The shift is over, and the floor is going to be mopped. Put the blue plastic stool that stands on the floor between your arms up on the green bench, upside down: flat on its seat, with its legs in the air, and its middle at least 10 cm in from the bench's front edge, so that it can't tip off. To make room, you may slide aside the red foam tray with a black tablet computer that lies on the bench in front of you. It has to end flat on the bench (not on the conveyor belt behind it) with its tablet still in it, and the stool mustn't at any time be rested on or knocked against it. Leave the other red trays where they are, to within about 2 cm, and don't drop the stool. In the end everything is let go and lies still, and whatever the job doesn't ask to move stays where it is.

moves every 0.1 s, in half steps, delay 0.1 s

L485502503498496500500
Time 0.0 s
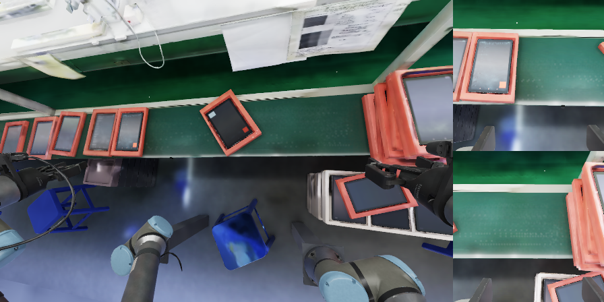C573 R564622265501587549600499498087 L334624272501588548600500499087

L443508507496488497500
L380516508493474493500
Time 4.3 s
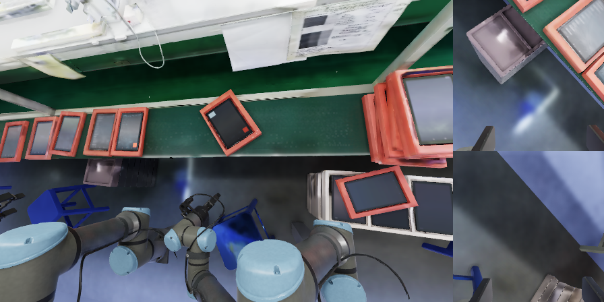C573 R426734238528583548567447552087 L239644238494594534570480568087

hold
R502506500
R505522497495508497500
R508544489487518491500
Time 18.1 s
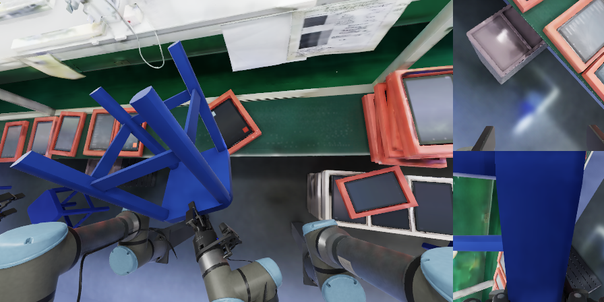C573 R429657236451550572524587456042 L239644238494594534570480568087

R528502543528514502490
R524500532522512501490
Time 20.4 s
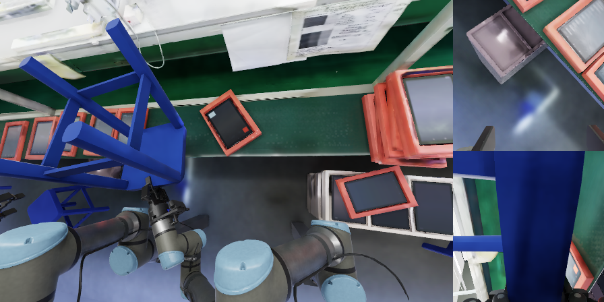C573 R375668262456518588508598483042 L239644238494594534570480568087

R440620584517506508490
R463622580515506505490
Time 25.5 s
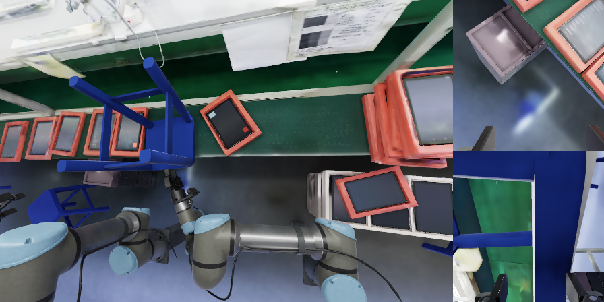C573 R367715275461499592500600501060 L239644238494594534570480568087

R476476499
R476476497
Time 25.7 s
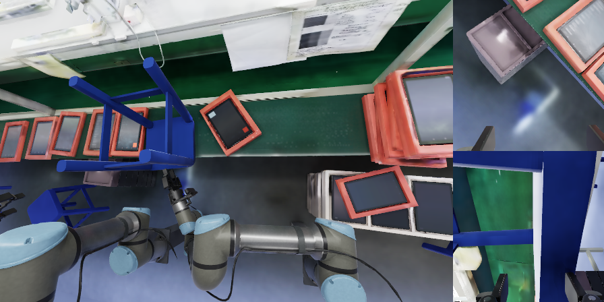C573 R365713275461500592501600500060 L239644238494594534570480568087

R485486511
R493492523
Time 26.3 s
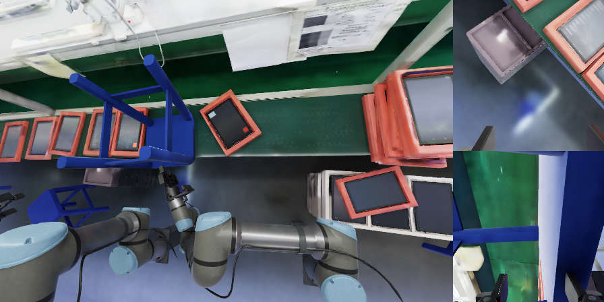C573 R362710279461500592500600500060 L239644238494594534570480568087

R501504535
R501506535
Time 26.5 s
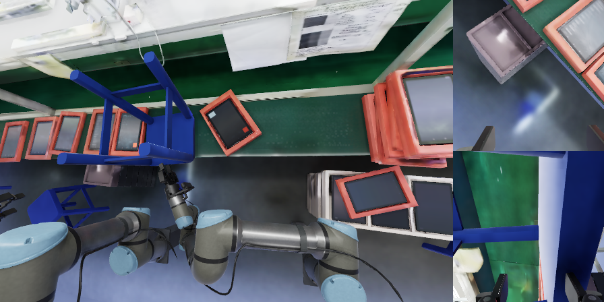C573 R362710282461500592500600500060 L239644238494594534570480568087

R499506533
R505498513500502500527
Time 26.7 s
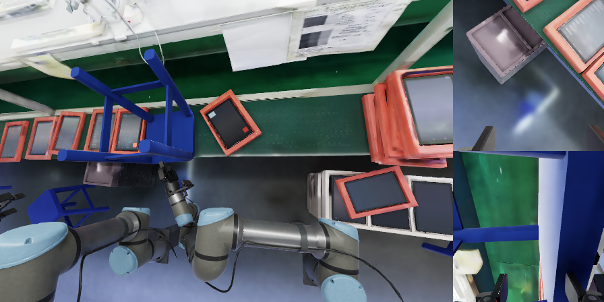C573 R362710285461500592500600500060 L239644238494594534570480568087

R507488493500502500527
R512482480500500500527
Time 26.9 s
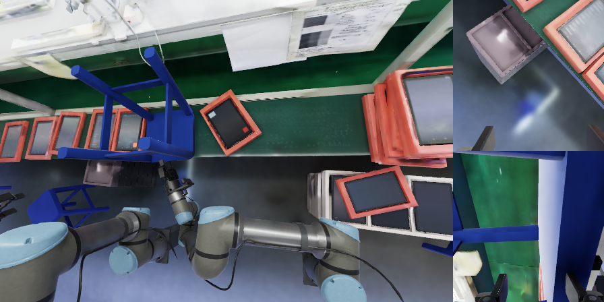C573 R362710286461500592500600500067 L239644238494594534570480568087

R509478477500500500514
R511478478
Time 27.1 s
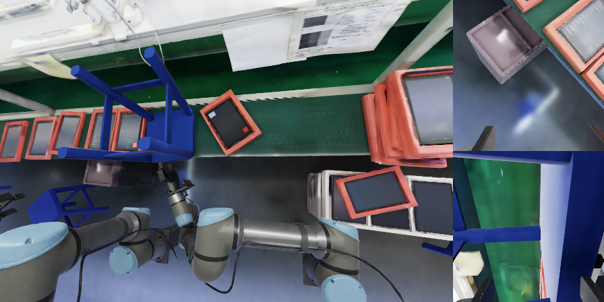C573 R363709284461500592500600500086 L239644238494594534570480568087

R509478477
R511478478
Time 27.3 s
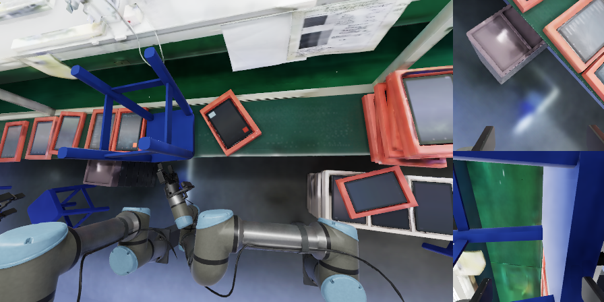C573 R364707282461500592500600500087 L239644238494594534570480568087

R509478477
R511478478
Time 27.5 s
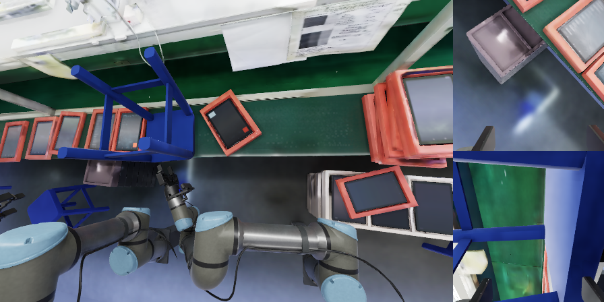C573 R365705280461500592500600500087 L239644238494594534570480568087

R509478477
R507486487
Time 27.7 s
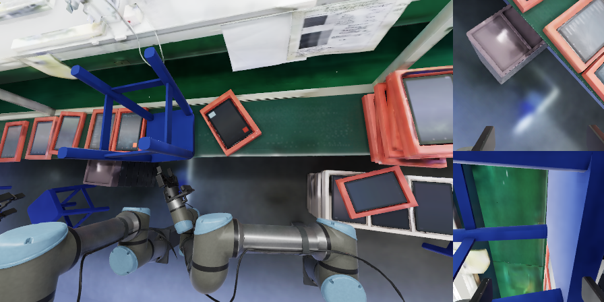C573 R366703278461500592500600500087 L239644238494594534570480568087

R501494494
hold
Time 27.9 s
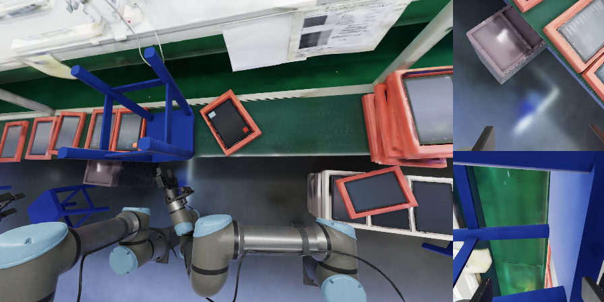C573 R366701277461500592500600500087 L239644238494594534570480568087

hold
hold
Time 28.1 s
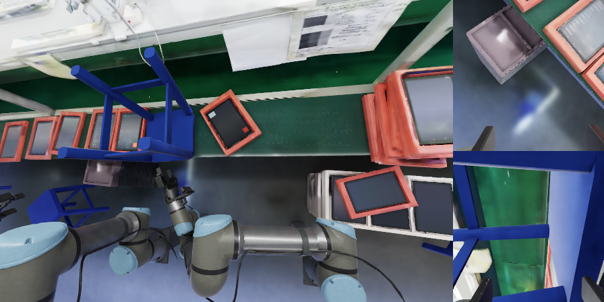C573 R366701277461500592500600500087 L239644238494594534570480568087

hold
hold
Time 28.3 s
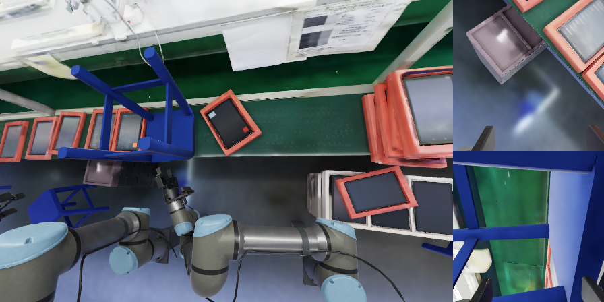C573 R366701277461500592500600500087 L239644238494594534570480568087

hold
hold
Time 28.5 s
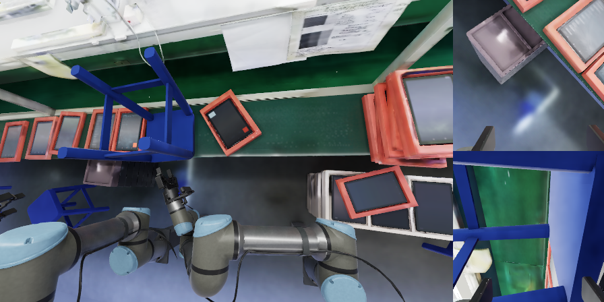C573 R366701277461500592500600500087 L239644238494594534570480568087

hold
hold
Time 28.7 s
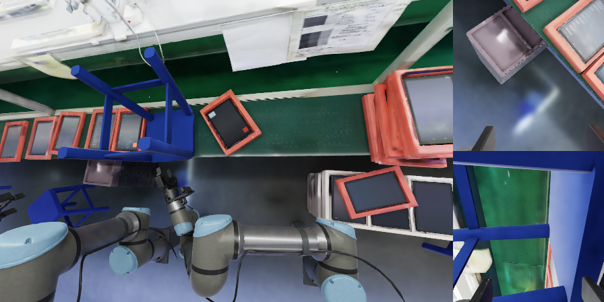C573 R366701277461500592500600500087 L239644238494594534570480568087

hold
hold
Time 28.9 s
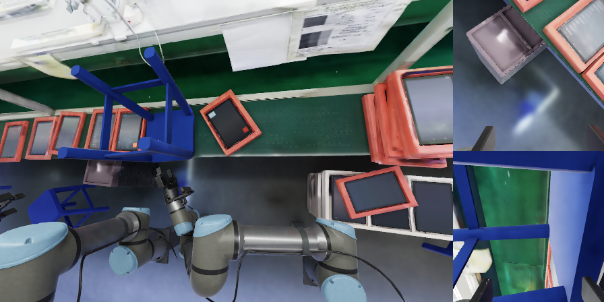C573 R366701277461500592500600500087 L239644238494594534570480568087

hold
hold
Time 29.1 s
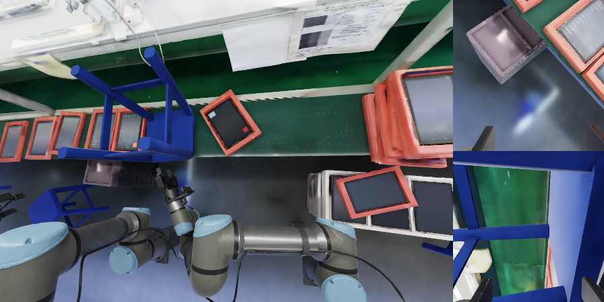C573 R366701277461500592500600500087 L239644238494594534570480568087

done
